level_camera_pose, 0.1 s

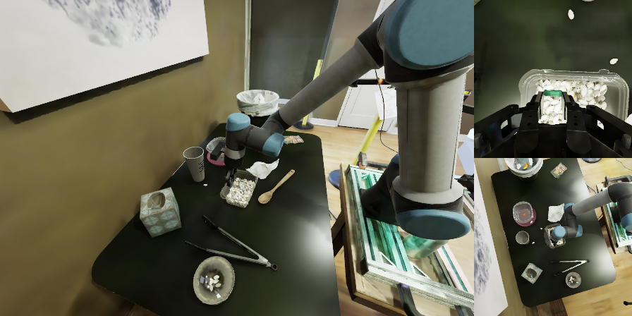R -39 526 527, -13 99 5, 31 -1 95, 24. Camera 643, -1 61 79, 100 2 0
R490632382487599505531499595024

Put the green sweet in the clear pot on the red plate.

R490631382487599505531499595000
